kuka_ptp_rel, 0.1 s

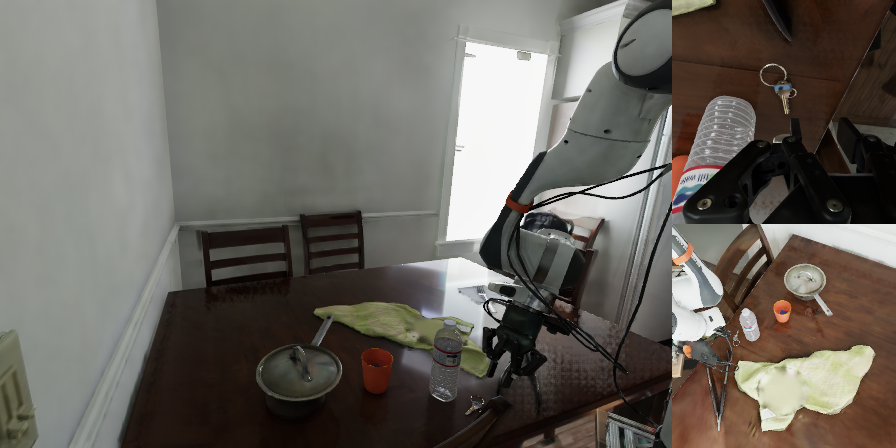R joints -20 4 -20 -159 48 144 -150, 276 -168 89, 15 39 -91, -93 38 1, 33. Camera 175 567 572, 60 -77 -22, -78 -62 3

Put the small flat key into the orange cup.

PTP_REL {A1 -0.03, A2 0.00, A3 0.01, A4 0.03, A5 -0.08, A6 -0.03, A7 0.05}
GRIP(33.1)
